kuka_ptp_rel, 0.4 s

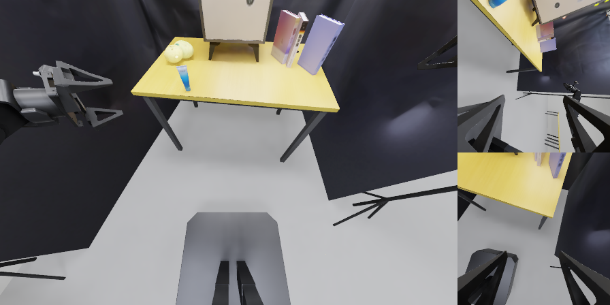R joints -57 80 41 -92 -85 3 72, 562 -487 329, 56 11 -82, 20 -98 1, 86. L joints 0 -66 8 110 134 20 -47, 506 327 267, 56 -75 -34, 0 -41 91, 99. Torso joints 96. Base. Camera 221 24 488, 50 0 -87, 0 -100 0

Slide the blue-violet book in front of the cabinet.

R: PTP_REL {A1 -0.36, A2 0.21, A3 1.89, A4 0.00, A5 -0.40, A6 0.00, A7 0.00}
R: GRIP(85.9)
L: PTP_REL {A1 0.00, A2 0.00, A3 0.00, A4 -0.01, A5 0.03, A6 0.18, A7 0.00}
SET_torso({t1 -1.9})
